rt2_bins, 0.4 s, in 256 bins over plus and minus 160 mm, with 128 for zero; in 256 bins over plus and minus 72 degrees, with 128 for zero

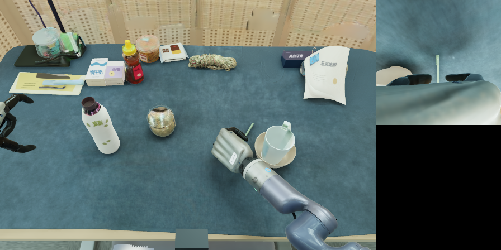R 394 -106 45, 44 -25 -86, 49 87 0, 23, tips -12 96 114, -25 119 139, -35 75 101, -46 77 80, -64 76 77. L 338 393 204, 48 -51 -72, 87 17 46, 96, tips 5 68 143, 14 154 145, 28 73 100, 37 82 77, 52 86 66. Camera 3 -3 715, 57 4 -82, 6 -100 -1

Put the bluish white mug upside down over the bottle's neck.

0 105 94 183 138 145 126 10 124 114 145 130 151 131 128 128 128 128 128 128 128 128 128 128 128 128 128 128 128 0 128 128 128 128 128 128 128 128 128 128 128 128 128 128 128
